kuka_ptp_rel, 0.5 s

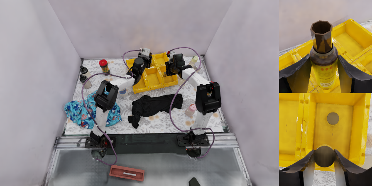R joints 13 107 82 -19 -4 -2, 481 -185 131, 69 23 -68, 29 -96 -2, 27. L joints -34 124 91 31 -11 2, 555 -26 208, 92 -38 -4, -38 -92 -4, 39. Camera -188 19 949, 51 2 -86, -1 -100 -3

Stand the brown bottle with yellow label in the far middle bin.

R: PTP_REL {A1 0.10, A2 0.91, A3 0.09, A4 0.78, A5 -0.25, A6 0.08}
R: GRIP(0.0)
L: PTP_REL {A1 0.87, A2 5.87, A3 5.30, A4 0.31, A5 1.07, A6 0.41}
L: GRIP(0.0)
